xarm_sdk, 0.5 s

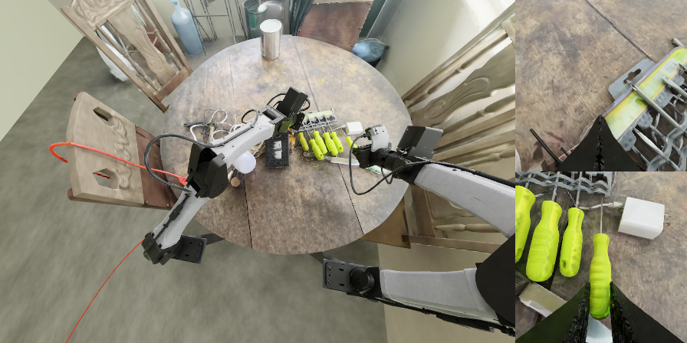R 436 -316 45, 61 28 -74, 41 -91 0, 21. L 575 -72 44, 67 -27 -69, -37 -93 1, 0. Camera 122 -20 589, 32 12 -94, 14 -99 -8
right.set_servo_cartesian([436.1, -316.5, 44.5, -179.9, -42.0, 24.4])
right.set_gripper_position(189)
left.set_servo_cartesian([575.1, -72.4, 43.7, 179.5, -46.4, -21.3])
left.set_gripper_position(0)

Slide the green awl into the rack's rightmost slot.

right.set_servo_cartesian([441.8, -309.0, 36.9, -179.7, -41.6, 24.3])
right.set_gripper_position(96)
left.set_servo_cartesian([570.1, -71.7, 35.9, 180.1, -45.1, -21.8])
